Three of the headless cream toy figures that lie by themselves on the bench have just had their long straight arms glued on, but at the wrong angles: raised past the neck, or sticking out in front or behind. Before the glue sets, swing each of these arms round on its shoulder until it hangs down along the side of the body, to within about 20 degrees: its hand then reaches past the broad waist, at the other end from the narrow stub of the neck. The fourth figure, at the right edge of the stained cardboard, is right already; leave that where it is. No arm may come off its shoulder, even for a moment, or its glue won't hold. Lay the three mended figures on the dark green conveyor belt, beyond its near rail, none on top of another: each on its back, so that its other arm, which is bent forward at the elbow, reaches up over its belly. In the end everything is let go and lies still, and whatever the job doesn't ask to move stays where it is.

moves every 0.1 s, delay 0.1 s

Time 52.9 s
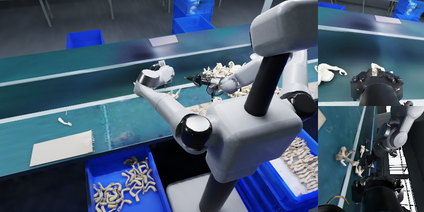C545 R541705525422524558484403519000e657617467 L503735566492566575596484524013e484647432

R501501503 L502503499
L502503499e503497502
L502502500e503497502
hold
hold
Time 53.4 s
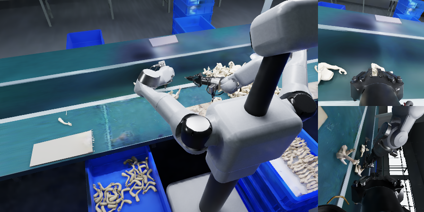C545 R541705526422524558483403518000e656617468 L504736566492566575596484524013e485646432

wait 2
L501501499500500500528
L500501499500500500528
L500500500500500500523
L500500500500500500507
hold
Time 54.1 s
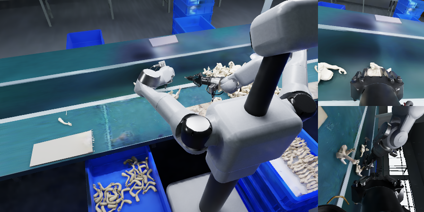C545 R541705526422524558483403517000e656617468 L504736565492566575596484524039e484646432

hold
hold
L501491491
L502482481
L502469479
L504462480
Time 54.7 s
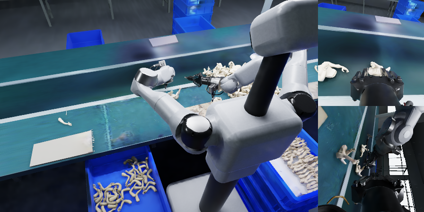C545 R541705526422524558483403517000e656617468 L504732561492566575596485524039e481642429

L505453485
L505449487
L504467493
L503488498
L501503498
